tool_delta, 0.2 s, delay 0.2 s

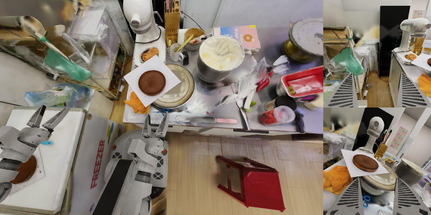R -68 536 122, 16 30 94, 90 -44 -1, 96. L -559 491 162, 7 35 93, 100 0 -8, 119. Camera 731, -8 95 29, 100 9 0

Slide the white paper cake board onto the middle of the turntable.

R492457516492511452478 L500500500500500500499
